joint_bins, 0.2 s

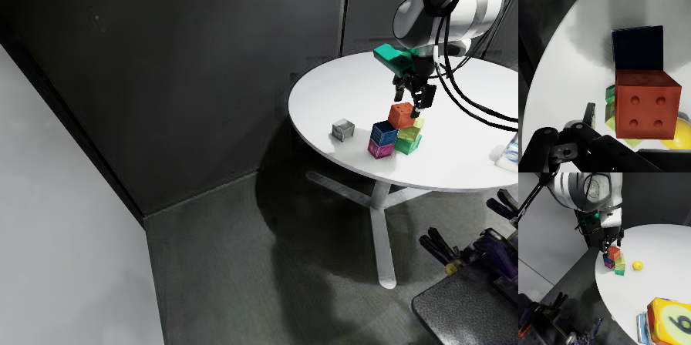R joints 14 31 -21 -119 19 146 88, 581 -79 158, 0 0 -100, 95 -30 0, 88. Camera 134 551 614, 67 -23 -70, -43 -90 -11

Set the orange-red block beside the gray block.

127 130 129 129 129 129 127 255
